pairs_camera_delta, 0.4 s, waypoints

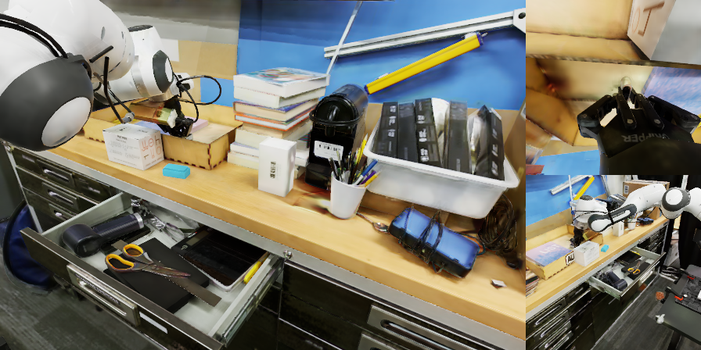R -262 -111 953, 9 69 72, -93 -20 31, 21. Camera 730, 4 -88 -47

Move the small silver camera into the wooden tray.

position x=+0 y=-2 z=-2 rotation rx=-0.4 ry=+0.3 rz=+0.4 grip=+17
